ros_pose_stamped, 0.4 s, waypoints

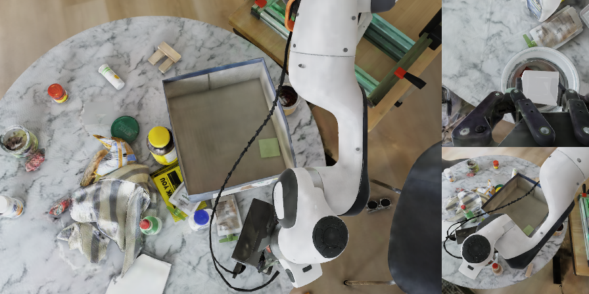R 651 266 160, 18 -21 -96, -93 -36 -10, 45. Camera 752 231 1223, -20 -18 -96, -68 74 0
pose: {position: {x: 0.6510, y: 0.2663, z: 0.1604}, orientation: {x: 0.815, y: -0.563, z: 0.135, w: 0.034}}
gripper: {position: 0.0446}

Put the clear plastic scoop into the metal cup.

pose: {position: {x: 0.6523, y: 0.2670, z: 0.1247}, orientation: {x: 0.815, y: -0.562, z: 0.137, w: 0.033}}
gripper: {position: 0.0578}
